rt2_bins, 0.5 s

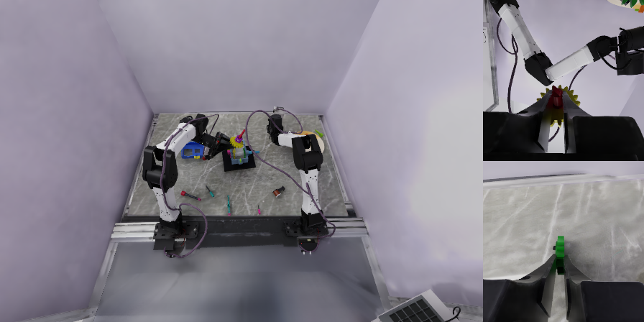R 606 -208 50, 90 -11 -42, -11 -99 0, 11. L 320 36 241, -22 -89 -40, 97 -15 -20, 13. Camera -196 22 937, 53 -3 -85, -2 -100 2

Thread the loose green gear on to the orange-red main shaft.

0 118 133 166 117 122 146 255 128 128 128 128 128 128 255
